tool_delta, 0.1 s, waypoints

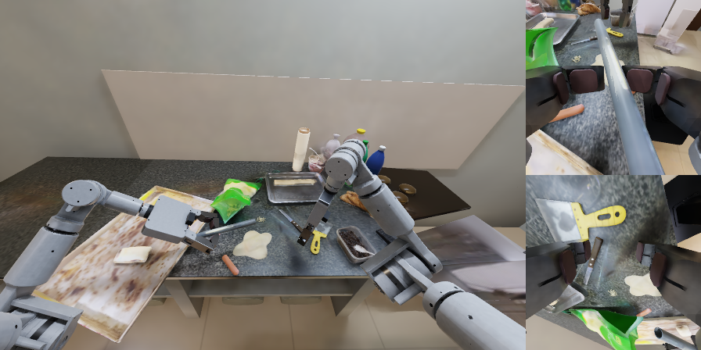R 220 678 488, -9 99 9, -58 2 -82, 99. L -138 645 439, 81 58 10, 12 -1 -99, 3. Base. Camera 765, 2 60 80, 100 -4 0

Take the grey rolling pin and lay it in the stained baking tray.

R508477499503496519502 L472491456497500502499 B500500500
